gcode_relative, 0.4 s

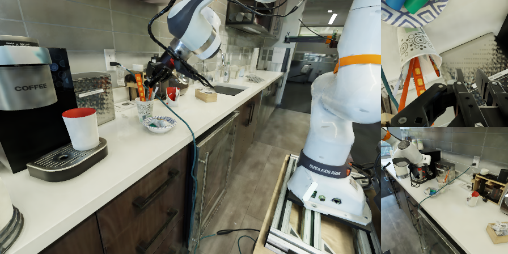R 633 104 205, 62 26 -74, 2 94 35, 23. Camera 80 646 351, 49 -78 -40, -83 -55 5

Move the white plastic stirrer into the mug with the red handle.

G91 G1 X7.5 Y-60.5 Z-4.2 A1.7 B-2.3 C-0.8 S22.5
